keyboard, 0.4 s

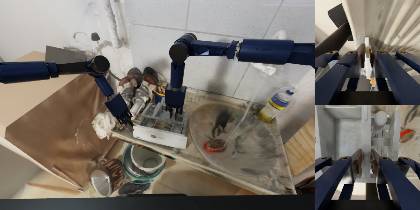R 80 517 440, 3 100 3, 95 -2 -30, 16. L -135 581 417, 44 83 -34, 28 24 93, 9. Base. Camera 619, 0 71 71, 100 0 0

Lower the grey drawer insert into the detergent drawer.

R> a12 f8 w4 x16 L> x9
